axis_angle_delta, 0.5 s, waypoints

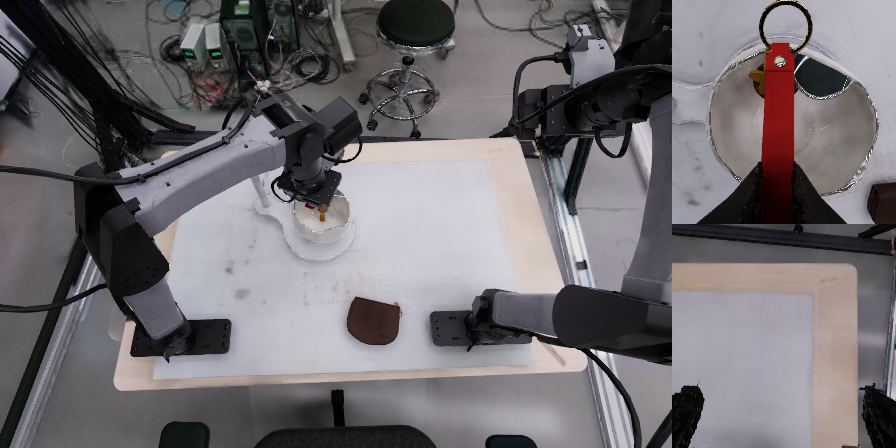R 275 -353 315, 47 1 -88, 0 -100 -1, 94. L 246 23 146, 10 -4 -99, -41 -91 -1, 16. Camera -70 -19 737, 40 0 -92, -3 -100 -1

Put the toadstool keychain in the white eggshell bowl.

right position: 0.0 0.0 0.0
left position: -2.9 0.2 -3.9; rotation: 0.39 0.91 -0.11 9.4; gripper: 0.9
